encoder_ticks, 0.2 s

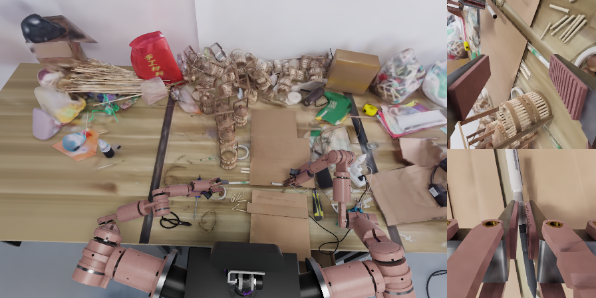R joints -58 79 105 -84 37 112 -64, 471 -239 72, 6 40 -92, 97 -24 -4, 7. L joints -101 -72 143 -126 -10 53 73, 410 79 135, 38 -75 -55, -25 49 -84, 54. Camera -119 39 1267, 55 4 -84, 5 -100 -1
1393,2943,3241,1097,2467,3321,1320,7,901,1231,3673,612,1937,2646,2877,54

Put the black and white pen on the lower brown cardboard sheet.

1339,2971,3228,1015,2482,3353,1363,0,903,1228,3675,612,1941,2651,2875,55
